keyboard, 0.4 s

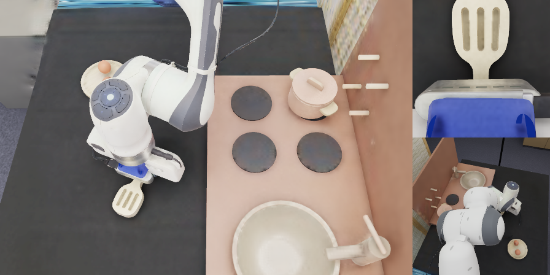R -159 737 310, 0 100 0, -93 0 37, 39. Camera 758, -2 89 46, 100 2 0

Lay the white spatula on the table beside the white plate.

> d1 x39
